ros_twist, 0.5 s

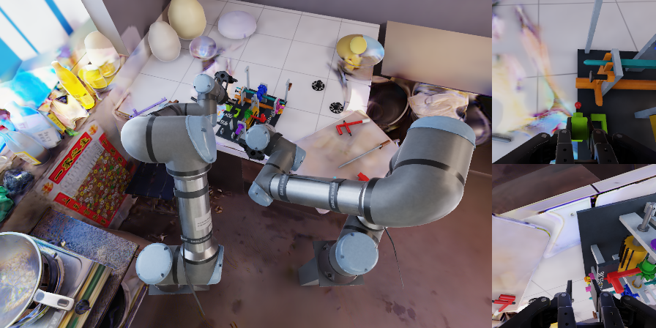R 502 -94 152, 58 -24 -78, 57 80 19, 29. L 745 87 70, 44 -24 -87, -46 -89 1, 21. Camera -122 18 1068, 47 0 -89, -4 -100 -2

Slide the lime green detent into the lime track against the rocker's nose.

right_twist: {linear: {x: 0.000, y: 0.000, z: 0.000}, angular: {x: 0.00, y: 0.00, z: 0.00}}
right_gripper: {position: 0.029}
left_twist: {linear: {x: -0.007, y: -0.015, z: -0.016}, angular: {x: -0.01, y: 0.01, z: 0.00}}
left_gripper: {position: 0.000}
